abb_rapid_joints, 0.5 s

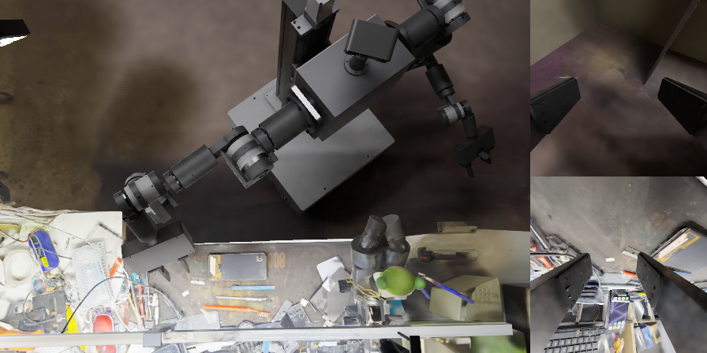R joints 93 0 154 95 85 -124 13, 228 -727 60, 54 -12 -83, 24 97 1, 47. L joints -79 -90 106 -102 19 44 -21, 578 396 -436, 76 -1 -65, -2 -100 -1, 86. Torso joints 342. Base. Head -52 25. Camera 329 -507 1181, -15 11 -98, 60 80 0
T_ROB_R: MoveAbsJ [92.8,0.2,153.9,94.6,84.6,-123.8,12.7], vmax, fine, tool0;
T_ROB_R: g_MoveTo 47.2;
T_ROB_L: MoveAbsJ [-79.0,-89.8,105.9,-102.2,19.2,44.0,-21.3], vmax, fine, tool0;
T_ROB_L: g_MoveTo 86.0;
Set_torso [342.1];
Set_base [0.0,0.0,0.0];
Set_head [-52.0,24.9];

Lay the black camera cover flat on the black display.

T_ROB_R: MoveAbsJ [92.5,0.2,150.8,98.7,64.7,-134.5,40.6], vmax, fine, tool0;
T_ROB_R: g_MoveTo 41.7;
